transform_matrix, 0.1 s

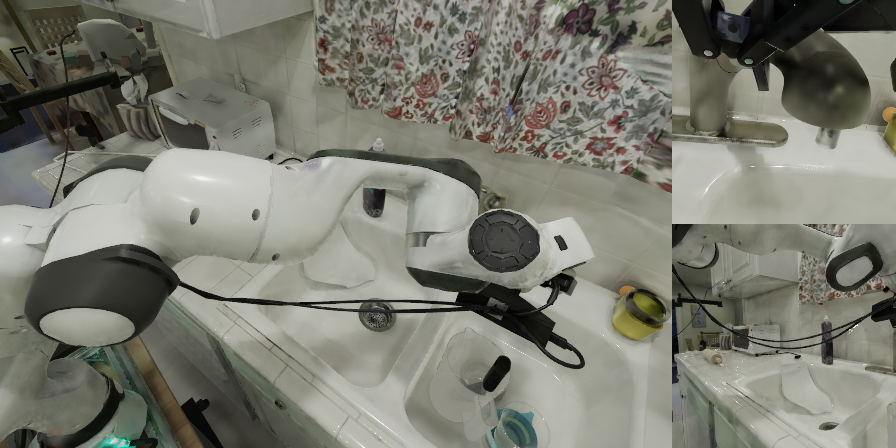R 721 -481 173, 69 -10 -72, 4 -99 16, 88. Camera 187 -490 687, 51 50 -70, 70 -72 0
matrix: 0.726 0.036 0.687 0.721 0.139 -0.986 -0.095 -0.481 0.673 0.164 -0.721 0.173; gripper: 0.088

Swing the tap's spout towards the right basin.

matrix: 0.722 0.069 0.688 0.728 0.176 -0.981 -0.086 -0.495 0.669 0.183 -0.720 0.177
